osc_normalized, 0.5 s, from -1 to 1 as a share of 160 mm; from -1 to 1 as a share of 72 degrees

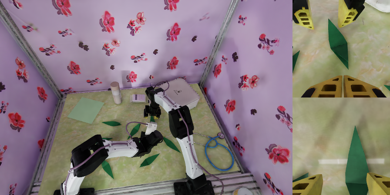R 435 -116 37, -3 16 -99, -4 -99 -16, 49. L 313 -113 64, 78 -24 -58, -30 -95 0, 0. Camera -104 -51 902, 64 -4 -77, -6 -100 0

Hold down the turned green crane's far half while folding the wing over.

[0.101, 0.034, -0.010, 0.196, 0.101, -0.045, 0.22, -0.004, -0.057, -0.029, 0.000, 0.002, -0.005, 1.00]
